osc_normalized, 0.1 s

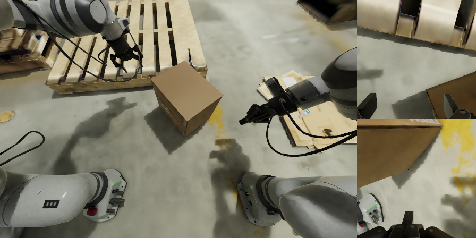R 272 -264 242, -16 65 -74, -14 -76 -63, 0. L 579 265 242, -2 -15 -99, 34 -93 14, 88. Camera 74 7 701, 41 2 -91, 2 -100 -1

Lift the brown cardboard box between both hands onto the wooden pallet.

[-0.012, 0.052, -0.042, 0.049, 0.018, -0.005, 0.99, 0.038, -0.069, -0.041, -0.018, 0.040, 0.016, -1.00]
